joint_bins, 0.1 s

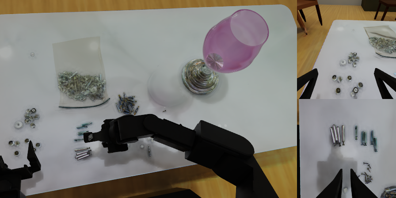R joints -55 6 72 -72 -53 30 67, 425 112 75, 0 40 -92, 100 0 0, 14. L joints -4 -21 18 105 26 -8 -38, 438 381 125, 93 1 -36, 2 -100 2, 99. Camera 306 137 920, 27 -22 -94, -18 -97 18

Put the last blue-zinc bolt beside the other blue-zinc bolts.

done
